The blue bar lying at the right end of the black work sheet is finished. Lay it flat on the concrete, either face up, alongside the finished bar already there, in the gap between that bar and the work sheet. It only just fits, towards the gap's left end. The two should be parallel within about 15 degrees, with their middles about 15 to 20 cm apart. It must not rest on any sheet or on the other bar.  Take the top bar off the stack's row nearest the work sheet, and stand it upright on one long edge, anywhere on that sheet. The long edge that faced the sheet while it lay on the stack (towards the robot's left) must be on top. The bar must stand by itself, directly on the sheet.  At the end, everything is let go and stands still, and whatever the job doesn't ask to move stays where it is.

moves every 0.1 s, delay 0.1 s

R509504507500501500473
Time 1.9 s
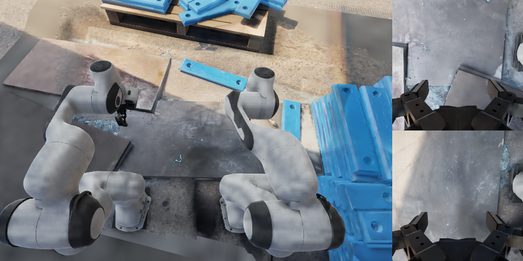C563 R557717375498600497498497400085e557630259 L420713378499600499497499400085e418630260

R518508514500501500473
R534515526500502500476
R548521536499502499485
R561528547498502499494
R568532554497503499500
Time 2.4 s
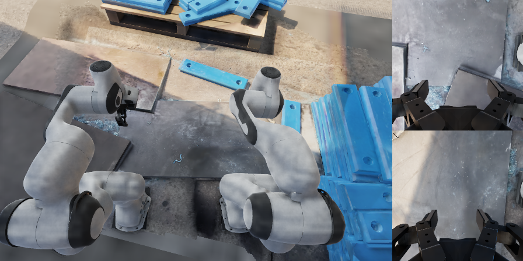C563 R565720381498600500495500400058e557628265 L420713378499600499497499400085e418630260

R572535559497503499500
R574537561496503499500
R575538563496502499500
R575538563496502499500
R574538564497502499500
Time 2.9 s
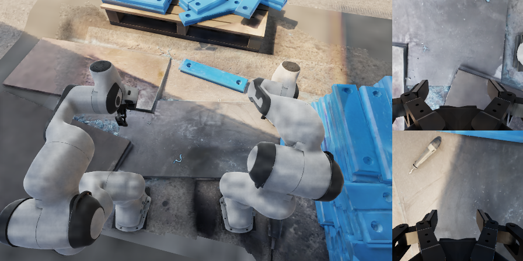C563 R591730399499600501489501401058e561623292 L420713378499600499497499400085e418630260

R573538564498502500500
R572538565498503500500
R572539565498503500500
R571540565498503500500
R570542564
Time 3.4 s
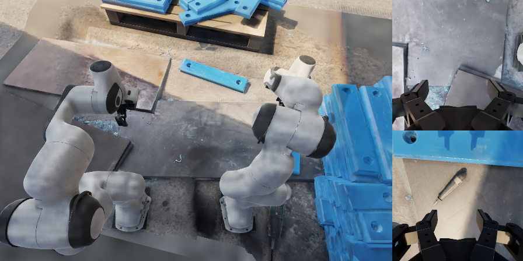C563 R618740418500600501484501401058e568628321 L420713378499600499497499400085e418630260

R568544562499502501500
R566546559499502501500
R561549555498502501500
R557550552498502502500
R550551548498501502500
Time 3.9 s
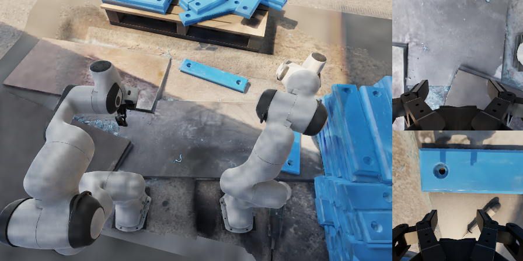C563 R643754436502600502479502402058e578644345 L420713378499600499497499400085e418630260

R545550546498501503500
R536544538498501503500
R529538533499500503500
R518526523499499503500
R509516516499499503500
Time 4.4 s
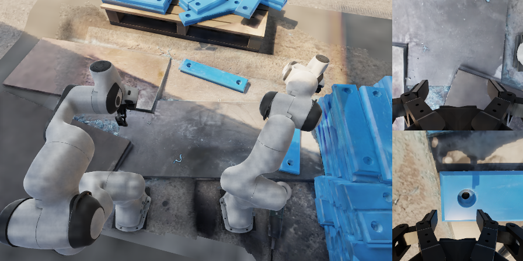C563 R658768448503600501477501403058e588662358 L420713378499600499497499400085e418630260

R503509510499499503500
R499505506499499504500
R498504504499499504500
R499505502499499504500
R500506501
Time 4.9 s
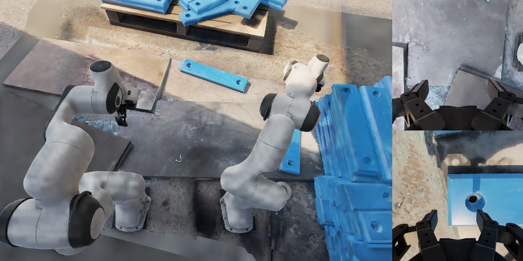C563 R659770451502600500477500403058e590668360 L420713378499600499497499400085e418630260

R501506501
R500504501
hold
hold
R499498500
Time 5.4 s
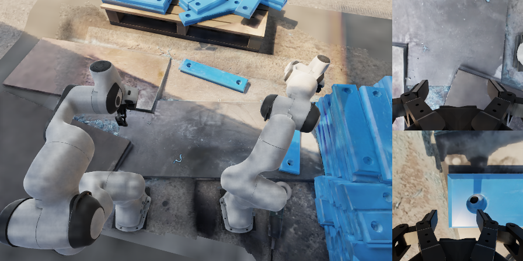C563 R660772451499600500478499402058e592670361 L420713378499600499497499400085e418630260

R499498499
R500498498
R500499498
R500499498
R500499498
R500499498
R500499498
R500499498
R500499498
R500499498
R500499498
R499499498
R499499498
R501508497
R503518495500501499500
R504524495
R506529497
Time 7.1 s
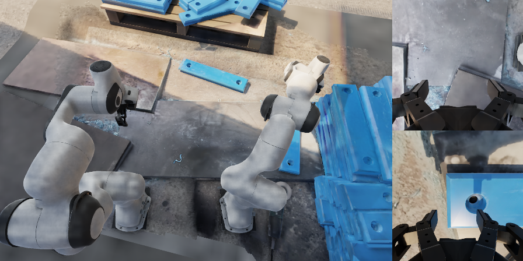C563 R659773450499600499478498403058e592671361 L420713378499600499497499400085e418630260

R506523501
R506517505502500498500
R505511507503500498500
R505507508503500498500
R504506508503500498500
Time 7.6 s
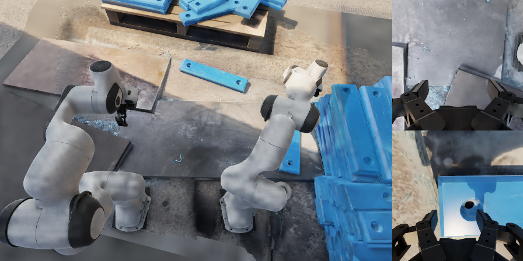C563 R660778448499600498477497403058e592672361 L420713378499600499497499400085e418630260

R504507507503500499500
R503511507
R502515506
R502517505
R502518506
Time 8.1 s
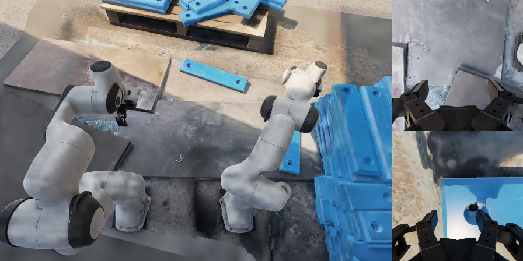C563 R661780449500600499477499403058e592673362 L420713378499600499497499400085e418630260

R502512506
R502507507
R501502506501500500460
R501499505501500500460
R500499505501500500460
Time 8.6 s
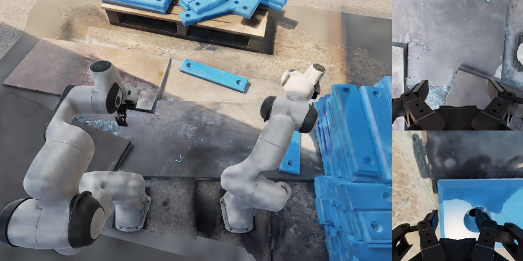C563 R661784449500600499477499403050e593675362 L420713378499600499497499400085e418630260

R500501504501500500460
R499502499499500501463
R499503499499500501465
R499503499499500501465
R499503499499500501465
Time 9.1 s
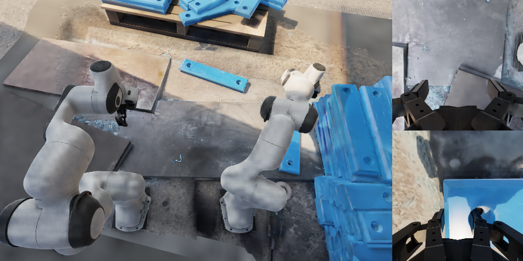C563 R661783450501600501477501403035e592674362 L420713378499600499497499400085e418630260

R499503499
R499503499
R499492498500500501490
R499481497502500500490
R497460494505500500490
R495439491508499499490
R481420488512496498490
R467407485515492498490
R444410484515487498490
R426417483514482499490
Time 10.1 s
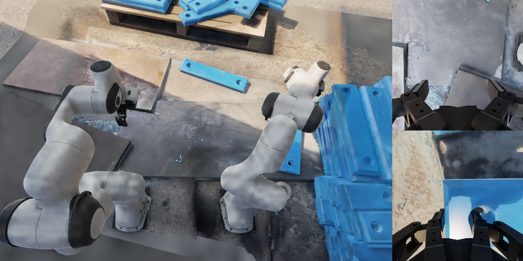C563 R659770449503599511478512403035e589662356 L420713378499600499497499400085e418630260

R411436485510478499490
R404453486507476500490
R403468489504476500490
R405476492502477500490
R408478496502478499490
